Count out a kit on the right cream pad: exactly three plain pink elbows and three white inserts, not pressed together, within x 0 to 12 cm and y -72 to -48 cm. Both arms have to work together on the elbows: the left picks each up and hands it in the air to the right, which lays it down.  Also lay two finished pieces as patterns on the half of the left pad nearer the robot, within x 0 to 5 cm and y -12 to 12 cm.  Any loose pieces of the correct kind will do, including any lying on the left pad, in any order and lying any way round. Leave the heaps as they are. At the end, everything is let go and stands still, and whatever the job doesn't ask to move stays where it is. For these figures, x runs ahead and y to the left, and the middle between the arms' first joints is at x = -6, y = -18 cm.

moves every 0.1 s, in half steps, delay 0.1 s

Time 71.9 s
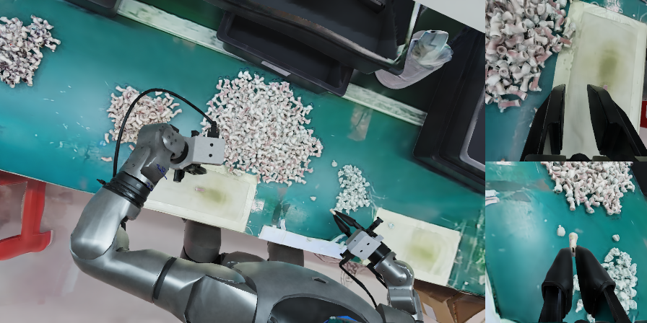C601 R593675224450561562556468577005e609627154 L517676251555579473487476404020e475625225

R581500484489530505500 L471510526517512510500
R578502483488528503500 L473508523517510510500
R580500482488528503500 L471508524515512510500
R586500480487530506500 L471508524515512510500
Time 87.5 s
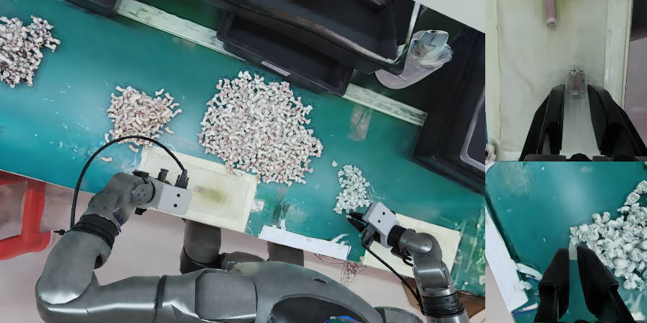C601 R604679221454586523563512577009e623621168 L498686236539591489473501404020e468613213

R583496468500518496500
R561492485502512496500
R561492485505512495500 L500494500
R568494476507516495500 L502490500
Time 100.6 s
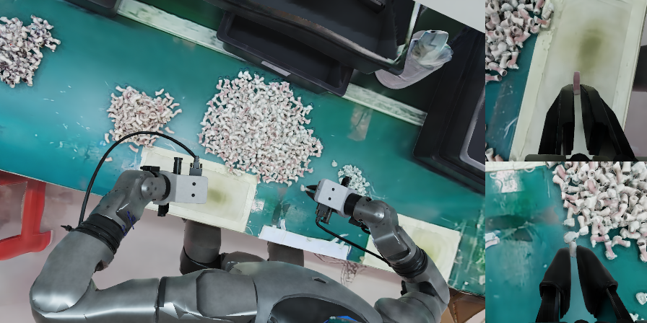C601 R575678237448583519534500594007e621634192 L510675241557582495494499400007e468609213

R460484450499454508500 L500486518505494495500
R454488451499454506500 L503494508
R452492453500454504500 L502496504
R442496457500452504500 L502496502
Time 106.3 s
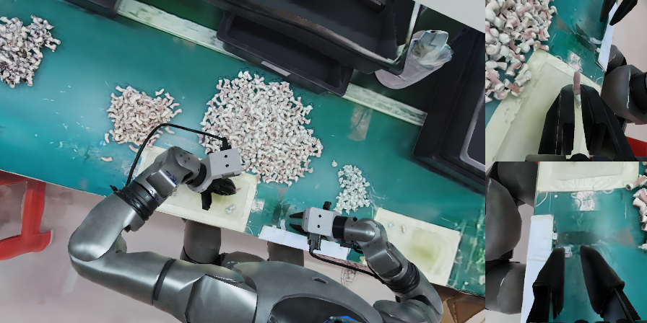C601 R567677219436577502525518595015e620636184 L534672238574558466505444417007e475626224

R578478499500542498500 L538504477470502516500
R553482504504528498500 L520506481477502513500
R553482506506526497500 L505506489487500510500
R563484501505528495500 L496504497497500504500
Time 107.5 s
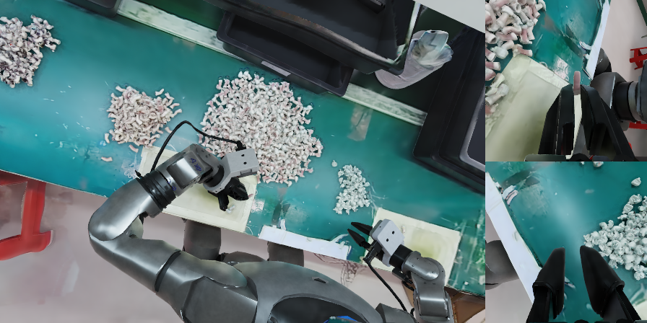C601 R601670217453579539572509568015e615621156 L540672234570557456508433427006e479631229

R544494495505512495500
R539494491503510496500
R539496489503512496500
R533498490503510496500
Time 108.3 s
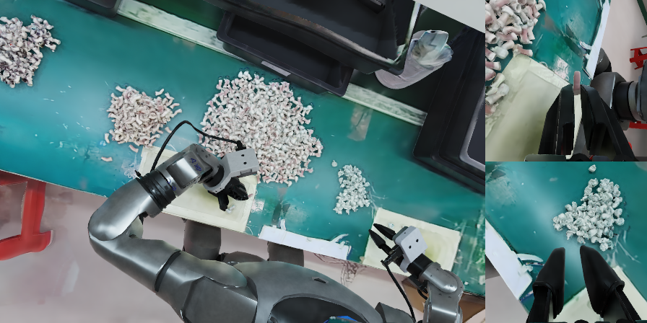C601 R612668216462577551581500559015e611621152 L540672235570557456508433427007e479630229

R517500490500506498500
R517500492
R517500490498506498500
R513500490
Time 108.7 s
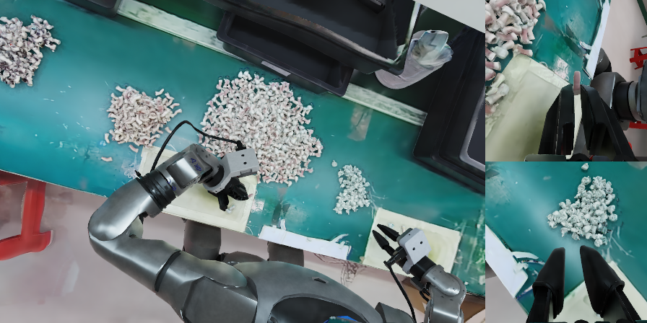C601 R614668216464577553582499557015e610621152 L540672235570557456508433427006e479630229

R507502491
R505502491
R503502492
R503502492
R505502491
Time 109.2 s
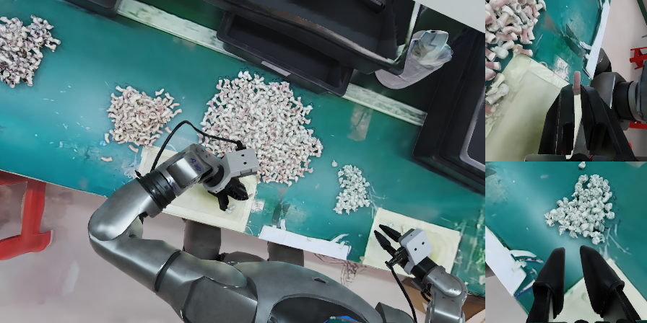C601 R615668216465577553583499556015e610621152 L540672235570557456508433427007e479630229

R503502496
R502502498
hold
hold
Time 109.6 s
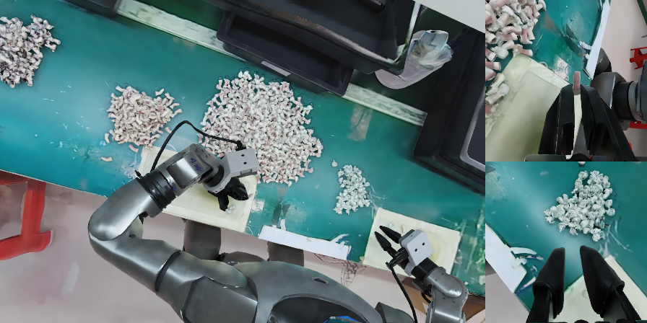C601 R616668215466578553583499556015e610621151 L540672235570557456508433427006e479630229

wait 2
R470498506506486497506
R441498513512472497506
R443498515512474497500
R437498516512472497500
R428496519514468496500
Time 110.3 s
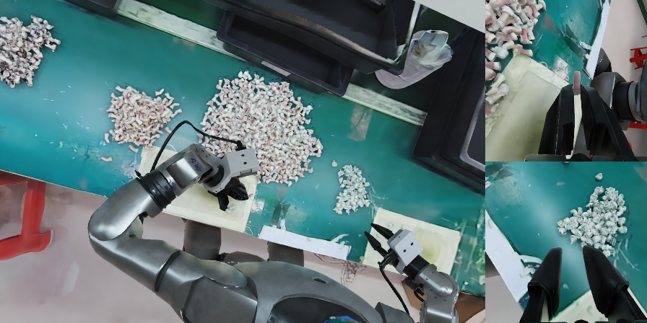C601 R609668216461576551576495565020e610621151 L540672235570557456508433427006e479630229

R439496515512472499500
R435496516514470498500
R427496517516468498500
R412494521522460497500
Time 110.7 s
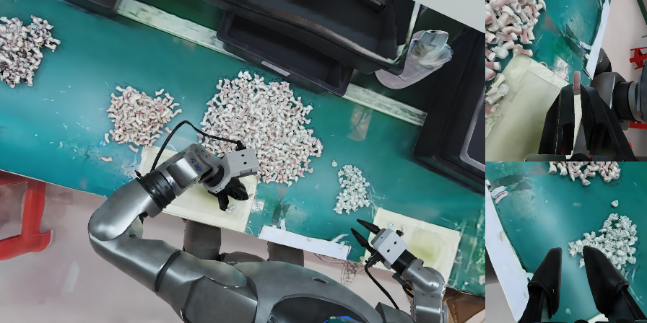C601 R599668219454574550564488576020e611622152 L540672235570557456508433427006e479630229

R410496519522460497500
R412496519524460499500
R411496517524460499500
R413496514526460499500
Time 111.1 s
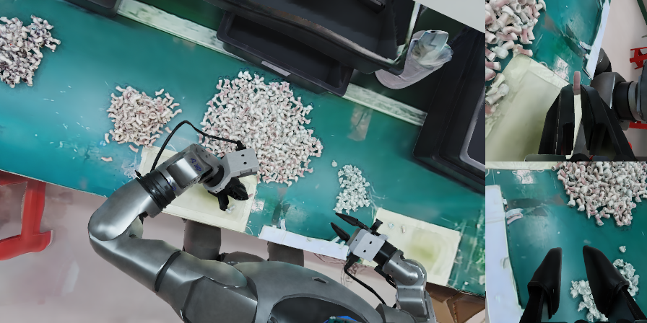C601 R586667223445569548545476586020e613625156 L540672235570557456508433427006e479630229

R413496510526460499500
R415496510526462499500
R417494510526462499500
R418494508528464499500
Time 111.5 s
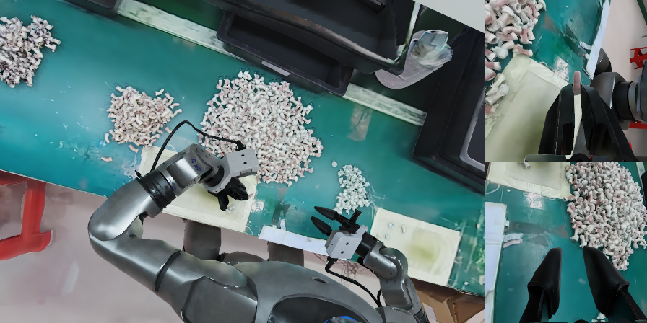C601 R573667227437563545524461589020e614631162 L540672235570557456508433427006e479630229

R420494506528464499500
R420496506528464499500
R422498507528464499500
R424502507528464497500
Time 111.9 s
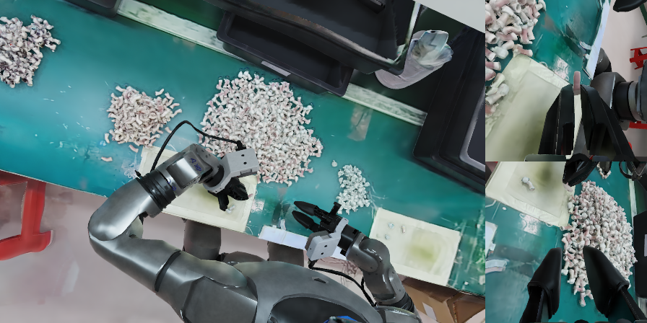C601 R561666230430557543506445583020e613637168 L540672235570557456508433427006e479630229

R426504505530464496500
R430510506530464494500e475540541
R436516506526466497500e474534539
R452514504520474498500
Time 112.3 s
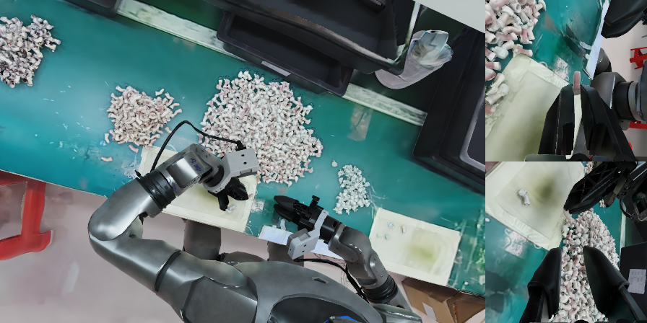C601 R551667233425553539489431572020e611644175 L540672235570557456508433427006e479630229

R462514499510482499500
R464508500504490502500
R464506502502494502500
R468506502
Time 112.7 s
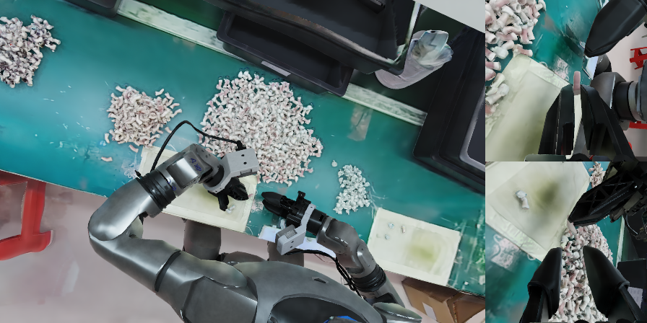C601 R546670235423553536482427566020e608647179 L540672235570557456508433427006e479630229

R474504499
R476500499502494504500
R476498499502494504500
R476496501502494504500
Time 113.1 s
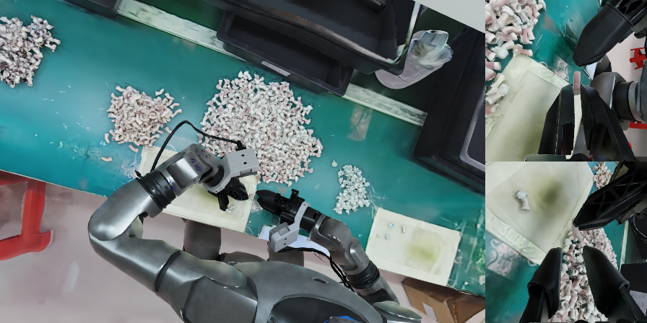C601 R544673235424554536481428567020e606649180 L540672235570557456508433427006e479630229

R476496499502496504500
R478496499502496504500
R480494498502496504500
R483492496502494504500
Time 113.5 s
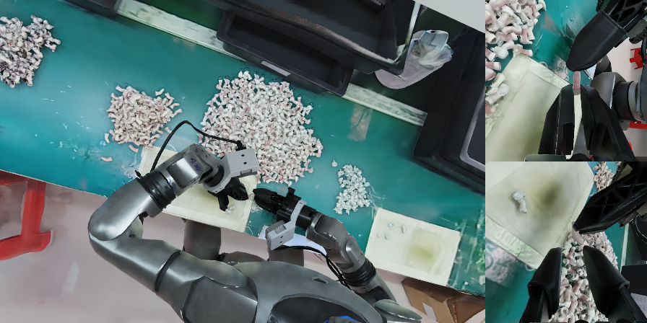C601 R542674236424554536481428567020e604650181 L540672235570557456508433427006e479630229

R485490496502494504500
R485488496502494504500
R483488494503496506500
R483488494503496506500
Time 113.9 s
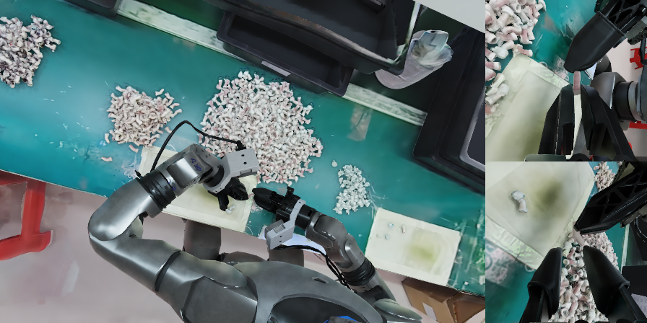C601 R542674236424554536480428567020e604650182 L540672235570557456508433427006e479630229

R487490495
R492492497
R496494500
hold
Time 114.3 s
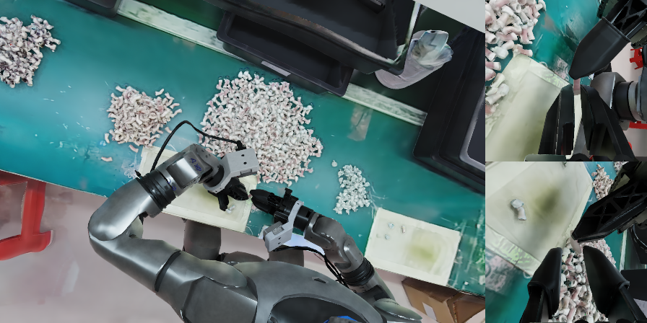C601 R540673236422552535481427566020e604650182 L540672235570557456508433427006e479630229

hold
hold
hold
R500500500500500500485
R500500500500500500485
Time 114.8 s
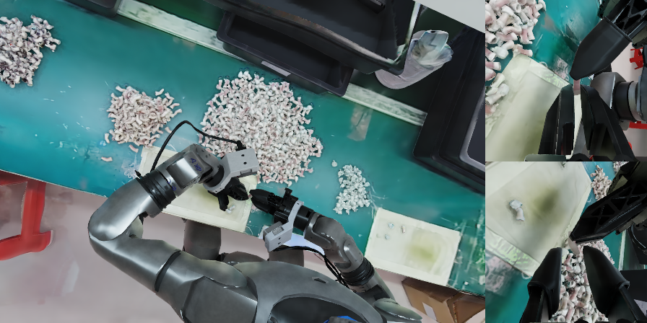C601 R540673236422552535481427565017e604650182 L540672235570557456508433427006e479630229

R500500500500500500493
hold
hold
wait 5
L500500500500500500514
